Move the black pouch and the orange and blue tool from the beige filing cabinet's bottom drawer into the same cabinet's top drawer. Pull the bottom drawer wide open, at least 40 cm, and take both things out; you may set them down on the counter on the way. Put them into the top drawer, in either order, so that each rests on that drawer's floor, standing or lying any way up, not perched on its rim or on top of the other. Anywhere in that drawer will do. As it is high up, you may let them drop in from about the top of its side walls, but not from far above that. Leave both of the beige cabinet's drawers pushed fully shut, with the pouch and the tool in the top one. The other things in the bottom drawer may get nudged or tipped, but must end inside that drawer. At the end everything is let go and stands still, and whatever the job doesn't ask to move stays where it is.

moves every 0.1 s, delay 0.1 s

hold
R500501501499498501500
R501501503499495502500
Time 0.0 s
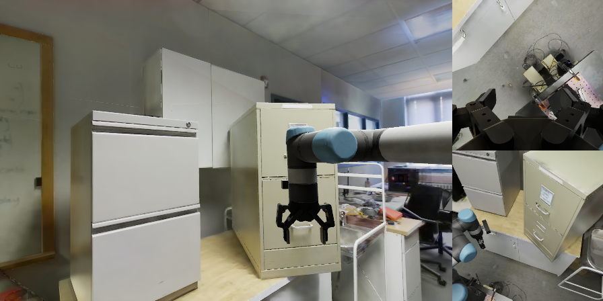C498 R552562398501600499600499491085

R501502505498492503500
R502503507497489504500
R503504509496486506500
R503505511496483507500
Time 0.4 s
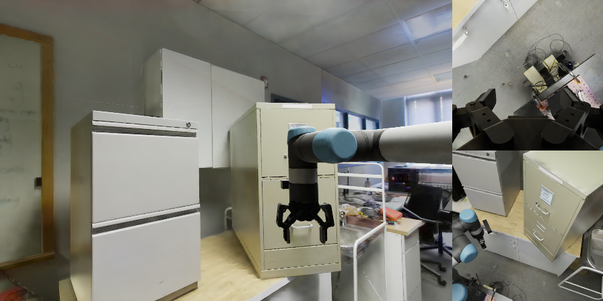C498 R553562400499600497600501499085

R504505513496480509500
R505506515496478510500
R506505517497476512500
R507505519498474513500
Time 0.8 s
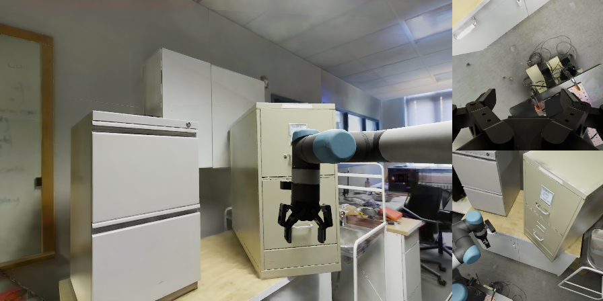C498 R554563403492599494598509515085

R507505521499473514500
R508505522500472515500
R509504523501471516500
R511503524503471517500
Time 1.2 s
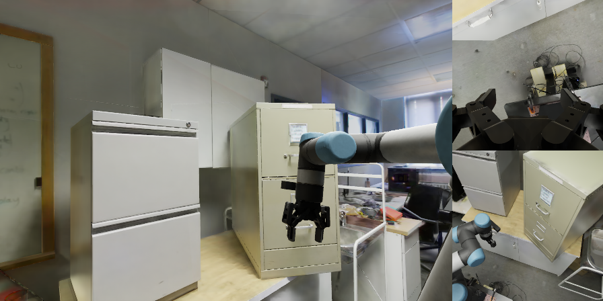C498 R555564408482598490591520537085

R512502525505472518500
R513502526507472518500
R514501526508473518500
R515501526510474518500
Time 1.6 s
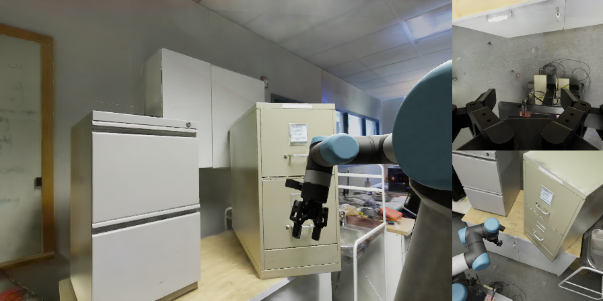C498 R558564414471595489575530558085

R515500526511476517500
R515500525511477516500
R515499524512479515500
R515499522512481513500
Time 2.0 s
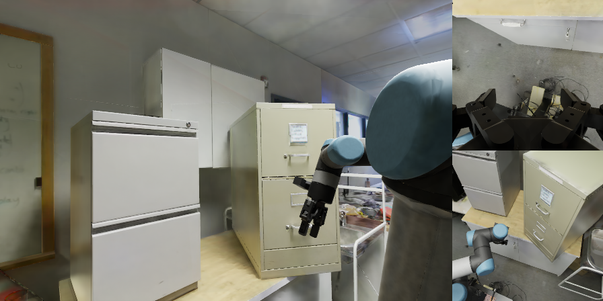C498 R562564420460591490557533575085

R515499520512484512500
R514499518511486511500
R512499515509488509500
R510499512507491507500
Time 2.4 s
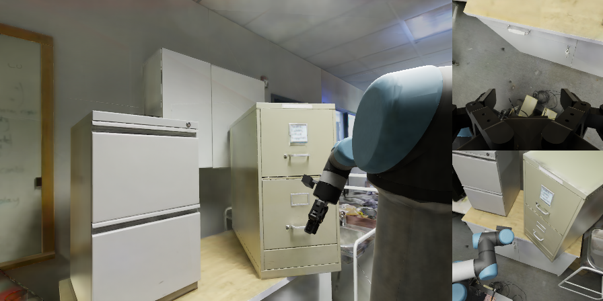C498 R565564425453588493543530585085

R507499508505493505500
R505500505503496503500
R503500503502498502500
hold
